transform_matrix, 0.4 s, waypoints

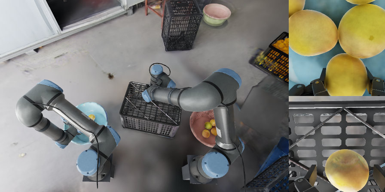R 555 -36 318, 0 0 -100, -20 -98 0, 87. L 335 613 37, 0 0 -100, -94 -34 0, 57. Camera -109 44 1409, 51 0 -86, 2 -100 1
right matrix: 0.979 -0.203 -0.002 0.555 -0.203 -0.979 -0.002 -0.036 -0.002 0.003 -1.000 0.318; gripper: 0.087
left matrix: 0.340 -0.941 -0.002 0.335 -0.941 -0.340 0.000 0.613 -0.001 0.002 -1.000 0.037; gripper: 0.057

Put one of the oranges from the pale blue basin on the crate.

right matrix: 0.979 -0.203 -0.001 0.551 -0.203 -0.979 -0.002 -0.044 -0.001 0.002 -1.000 0.362; gripper: 0.088
left matrix: 0.339 -0.941 -0.003 0.335 -0.941 -0.339 0.000 0.611 -0.001 0.003 -1.000 0.085; gripper: 0.017
